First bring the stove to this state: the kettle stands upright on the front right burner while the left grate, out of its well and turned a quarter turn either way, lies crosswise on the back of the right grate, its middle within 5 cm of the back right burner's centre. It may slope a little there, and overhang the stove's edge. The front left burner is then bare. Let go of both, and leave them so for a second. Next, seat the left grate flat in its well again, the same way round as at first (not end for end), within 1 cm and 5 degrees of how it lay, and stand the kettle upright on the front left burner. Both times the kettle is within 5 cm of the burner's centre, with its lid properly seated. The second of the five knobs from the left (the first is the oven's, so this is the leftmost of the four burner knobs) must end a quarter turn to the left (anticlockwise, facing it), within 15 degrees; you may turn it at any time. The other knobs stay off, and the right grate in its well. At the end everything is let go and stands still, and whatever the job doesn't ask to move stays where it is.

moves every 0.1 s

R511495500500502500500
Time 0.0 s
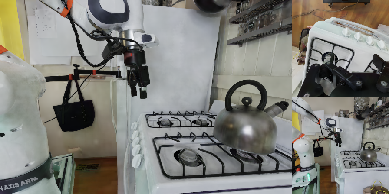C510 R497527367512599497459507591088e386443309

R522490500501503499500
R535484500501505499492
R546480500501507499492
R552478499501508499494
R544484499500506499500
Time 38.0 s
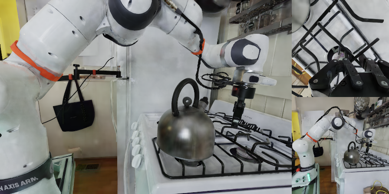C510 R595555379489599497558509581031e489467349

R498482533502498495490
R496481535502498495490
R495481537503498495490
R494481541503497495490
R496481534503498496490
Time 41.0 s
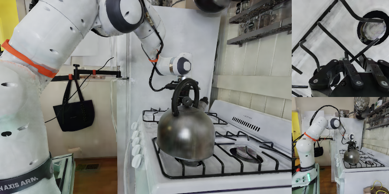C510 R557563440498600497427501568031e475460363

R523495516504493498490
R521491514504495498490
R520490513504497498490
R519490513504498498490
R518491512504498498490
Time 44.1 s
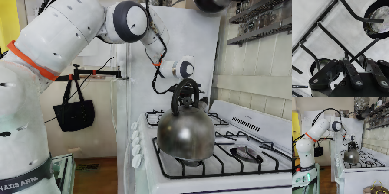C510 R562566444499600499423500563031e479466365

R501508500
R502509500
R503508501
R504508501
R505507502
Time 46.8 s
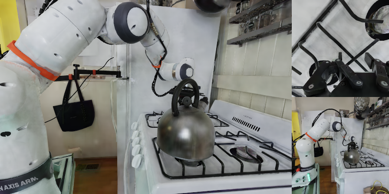C510 R563569444500600500423500563057e480466365

R501487500
R501474501
R499452495
R496432488500501500500
R490425472501502499500
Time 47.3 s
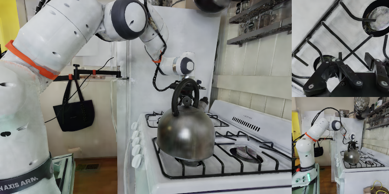C510 R564558444501600501423500564057e477462363

R485425457502502498500
R480431443502503498500
R480454451
R476457448501501499500
R474457447501501499500
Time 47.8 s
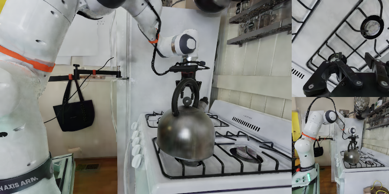C510 R562537432504600504427501568057e468449353

R473451443502501498500
R473444438503501497500
R472440436503502497500
R471441434502502497500
R470443435502502497500
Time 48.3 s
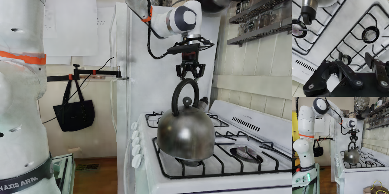C510 R556514410508599508430500572057e450436340

R469449433502502497500
R469455431503502497500
R470468435502501497500
R472478440
R473486446501500498500
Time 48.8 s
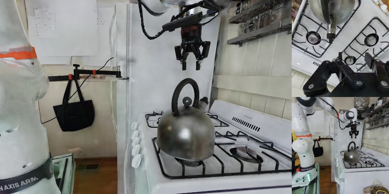C510 R549498388513598512433500574057e431431329

R478493460
R479497461501500499500
R480500458
R480501455500500498500
R482500460
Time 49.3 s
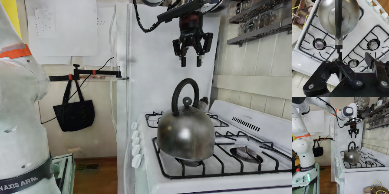C510 R543496373514598513435499576057e421431324

R483501464
R484502469500499498500
R487503473
R489504476
R491503479500499498500
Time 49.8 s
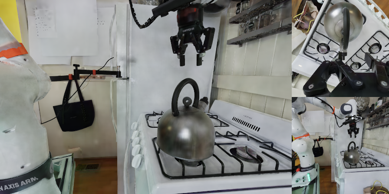C510 R539496363515598514435499576057e414432321

R492503483
R494502487
R495502489
R496502489
R496502488
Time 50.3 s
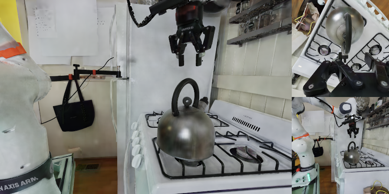C510 R538497360515598514436499576057e411432320

R497502487500499498500
R497502489
R498501491
R498501494
R499501496
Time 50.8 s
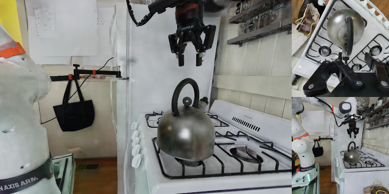C510 R537497357515598515436498577057e410433319

R499501496
R500501496
R500501497
hold
hold
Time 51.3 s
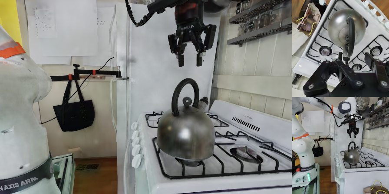C510 R537497356516598515435499576057e409433319

hold
hold
hold
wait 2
R502512502500502500500
R503521504500503500500
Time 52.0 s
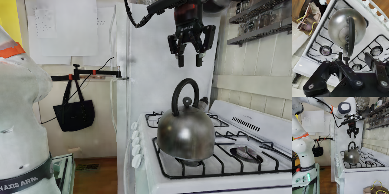C510 R537498357517597515435500576057e408433320

R503526504500504500500
R504527505500505500500
R504523505500505500500
R504519504500504501500
R504515504500504501500
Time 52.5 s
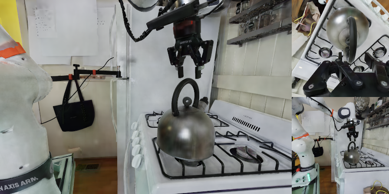C510 R537506358518597514436500577057e409433320

R504512503500504501500
R504510503500504501500
R504510504500503501500
R504511504
R504511504
